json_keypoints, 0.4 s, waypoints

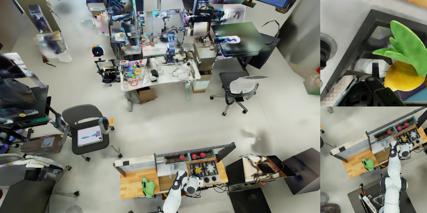R 643 -537 46, 51 -40 -76, 81 52 27, 51. Camera 420 -136 1851, 50 -5 -86, -9 -100 0
{"arm": {"points": [582.2, -489.0, 137.9, 614.4, -555.3, 36.9, 671.7, -518.5, 55.7]}}

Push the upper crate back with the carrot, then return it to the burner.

{"arm": {"points": [589.7, -489.3, 138.4, 623.7, -554.6, 37.3, 680.1, -516.7, 56.5]}}
